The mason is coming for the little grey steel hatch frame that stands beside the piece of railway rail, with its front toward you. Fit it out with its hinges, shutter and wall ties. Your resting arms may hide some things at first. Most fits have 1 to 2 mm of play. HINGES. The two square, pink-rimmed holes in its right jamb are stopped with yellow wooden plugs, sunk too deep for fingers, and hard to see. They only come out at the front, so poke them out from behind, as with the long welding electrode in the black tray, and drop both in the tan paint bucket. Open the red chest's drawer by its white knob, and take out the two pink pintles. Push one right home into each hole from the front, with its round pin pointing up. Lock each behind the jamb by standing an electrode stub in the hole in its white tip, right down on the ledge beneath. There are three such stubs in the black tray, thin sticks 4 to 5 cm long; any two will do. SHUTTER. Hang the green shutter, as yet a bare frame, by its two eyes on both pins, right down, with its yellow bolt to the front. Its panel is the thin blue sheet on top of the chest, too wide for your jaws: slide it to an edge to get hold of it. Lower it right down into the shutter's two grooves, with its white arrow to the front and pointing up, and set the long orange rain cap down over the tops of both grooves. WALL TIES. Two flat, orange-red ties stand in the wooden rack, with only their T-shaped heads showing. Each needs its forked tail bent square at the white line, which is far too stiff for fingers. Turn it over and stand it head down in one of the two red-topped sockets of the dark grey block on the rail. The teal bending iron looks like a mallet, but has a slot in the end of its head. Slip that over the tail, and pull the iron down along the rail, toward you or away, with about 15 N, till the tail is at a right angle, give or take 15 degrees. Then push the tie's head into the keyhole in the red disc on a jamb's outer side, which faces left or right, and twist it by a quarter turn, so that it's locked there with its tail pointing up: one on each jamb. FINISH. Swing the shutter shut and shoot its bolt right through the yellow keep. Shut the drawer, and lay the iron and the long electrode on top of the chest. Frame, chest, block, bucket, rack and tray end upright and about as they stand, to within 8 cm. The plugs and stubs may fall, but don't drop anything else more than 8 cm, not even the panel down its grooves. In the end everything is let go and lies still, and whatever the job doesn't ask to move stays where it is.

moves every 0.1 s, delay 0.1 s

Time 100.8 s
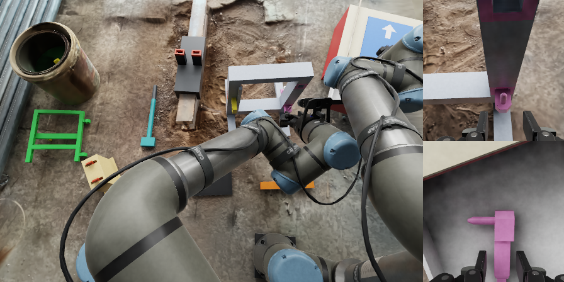C574 R621688344505600506577500436034 L563679325497577564600501503040

R500501500500500500465
R500501500500500500467
R500500500500500500483
R500500500500500500484
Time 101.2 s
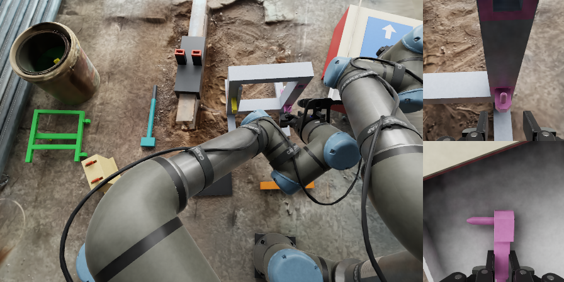C574 R621688344505600507577500436016 L563679325497577564600501503040

R500500500500500500484
R500490500500500500484 L496496498496498496500
R500479500 L493492496491496493500
R499462500 L485485494481492485500
R499452501500500500490 L481481492474490480500
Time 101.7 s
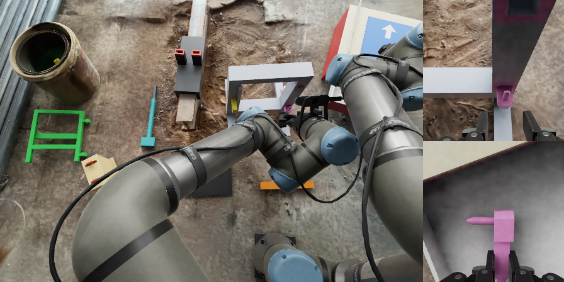C574 R621684343505600506577500436016 L562678323500582557600495507040

R489446496493492504490 L475473489468484479500
R480445491487485508490 L474469487466481482500
R465444484483478514490 L474463487466475490500
R458444480483478517490 L476460487467472495500
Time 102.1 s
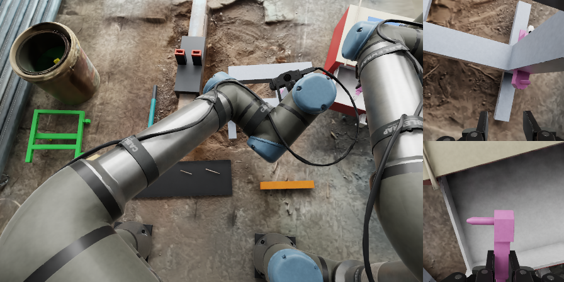C574 R616665341499600495584499446016 L553668319513596523592480532040

R451445478485477519490 L480460488470467500500
R451447477487477519490 L482463489472465500500
R450448478491478520490 L485467491475463501500
R449448478492478521490 L486471492475463500500
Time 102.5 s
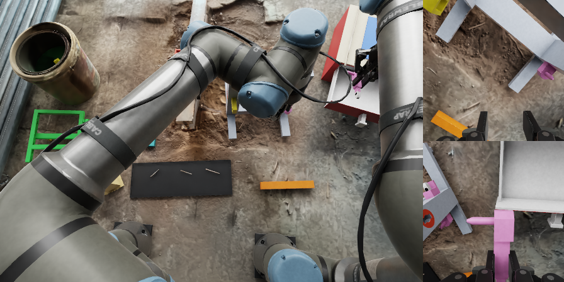C574 R599645332480594474595512471016 L546654314513599491570497571040

R446452477494479522490 L488475493476462501500
R444454477495479523490 L489477495476462501500
R442461473495481525490 L490478497476463502500
R440464470494481526490 L490479498475463502500
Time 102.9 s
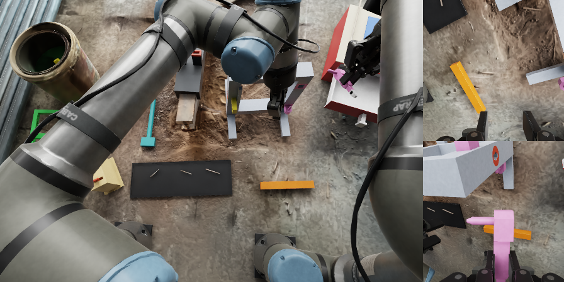C574 R580628323464583458593537494016 L542645312522593469530524592040

R439475464492483528490 L491479499474464504500
R438479462492484528490 L491480499473464505500
R442491459492487528490 L491481500471466506500
R446497459494488526490 L491484501470467506500
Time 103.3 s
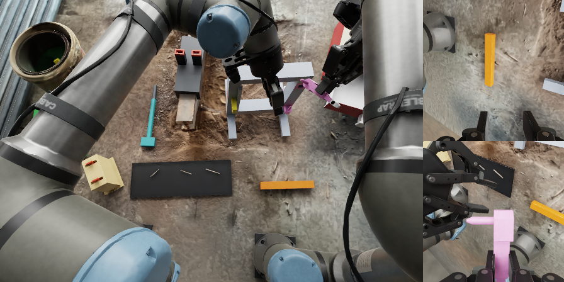C574 R558619310448562441574567507016 L538637311536581453486554583040

R463504466497492520490 L492485502469468506500
R476504473499493514490 L492487504469469507500
R490503486500497507482 L492489505467470508500
R495501494500498503483 L492490505466472509500
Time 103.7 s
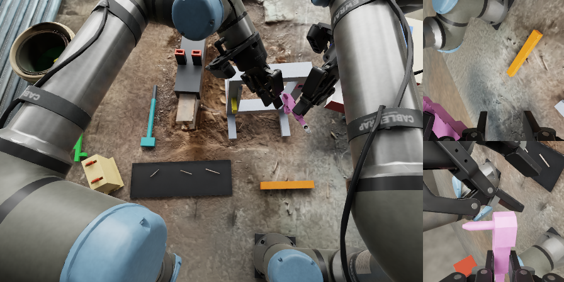C574 R545620299442547433555583510017 L535632311551563442454577544040

R499499500501500500483 L492491505465473509500
L492492506464475509500
L492492507463476510500
L492492508463477510500
